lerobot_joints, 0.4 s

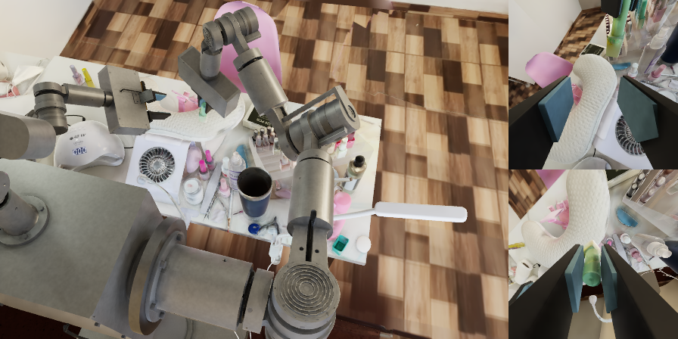R joints -12 96 44 -56 52 101 74, 477 -64 271, 17 21 -96, -44 -86 -26, 15. L joints -118 -102 152 -117 0 96 -1, 450 50 260, 55 -50 -66, -82 -47 -32, 45. Camera -119 -345 1049, 49 13 -86, 25 -97 0
{"right_j1.pos": -12.3, "right_j2.pos": 95.7, "right_j3.pos": 43.9, "right_j4.pos": -55.9, "right_j5.pos": 51.6, "right_j6.pos": 101.2, "right_j7.pos": 74.4, "right_grip.pos": 19, "left_j1.pos": -118.1, "left_j2.pos": -102.1, "left_j3.pos": 151.5, "left_j4.pos": -117.1, "left_j5.pos": 0.0, "left_j6.pos": 96.0, "left_j7.pos": -0.6, "left_grip.pos": 55}

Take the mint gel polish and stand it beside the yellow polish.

{"right_j1.pos": -14.6, "right_j2.pos": 101.7, "right_j3.pos": 46.1, "right_j4.pos": -54.1, "right_j5.pos": 44.4, "right_j6.pos": 97.6, "right_j7.pos": 101.3, "right_grip.pos": 0, "left_j1.pos": -118.7, "left_j2.pos": -102.7, "left_j3.pos": 151.7, "left_j4.pos": -116.2, "left_j5.pos": -0.6, "left_j6.pos": 96.1, "left_j7.pos": -0.3, "left_grip.pos": 55}
